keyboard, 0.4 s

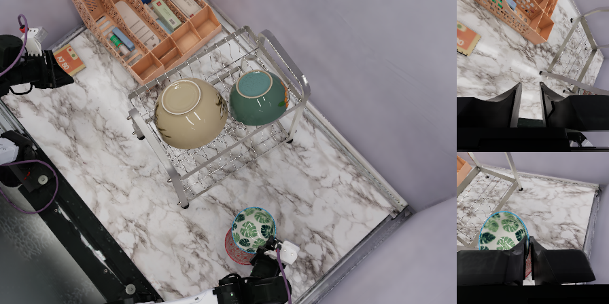R 110 1360 117, 38 39 84, 88 12 -46, 4. L -457 1351 563, 60 65 46, 80 -54 -28, 35. Camera 1592, 0 97 25, 100 0 0

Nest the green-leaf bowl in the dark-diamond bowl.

R> a4 f6 s11 k1 e2 j4 x4
